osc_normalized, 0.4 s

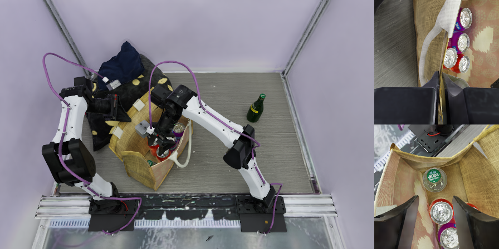R 163 118 228, -58 56 -59, 70 72 -1, 52. L 306 242 209, 27 -75 -61, -41 -66 63, 4. Camera -175 -2 971, 51 0 -86, 0 -100 0

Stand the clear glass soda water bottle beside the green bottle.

[-0.139, 0.113, -0.228, -0.026, 0.019, 0.068, -0.17, 0.000, 0.000, 0.000, 0.000, 0.000, 0.000, 1.00]
